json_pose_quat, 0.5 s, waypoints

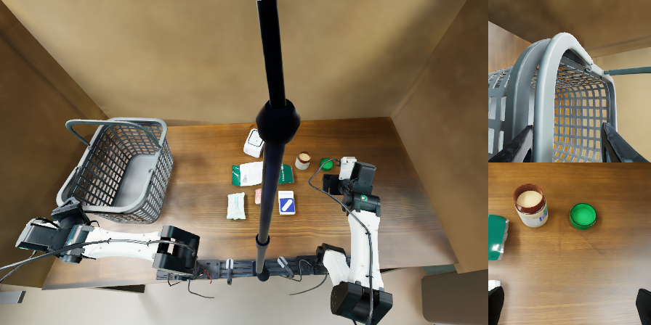R 270 -314 222, 69 -10 -72, -8 -100 5, 102. L 162 586 314, 78 48 -40, 47 -3 88, 45. Camera -124 41 993, 53 0 -85, -3 -100 -2
{"right": {"position": [0.270, -0.314, 0.222], "rotation": [0.041, 0.926, -0.029, 0.375], "gripper": 0.102}, "left": {"position": [0.162, 0.586, 0.314], "rotation": [0.199, 0.506, 0.666, 0.511], "gripper": 0.045}}

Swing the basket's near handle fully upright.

{"right": {"rotation": [0.045, 0.927, -0.028, 0.372]}, "left": {"position": [0.165, 0.586, 0.314], "rotation": [0.205, 0.507, 0.667, 0.507], "gripper": 0.044}}
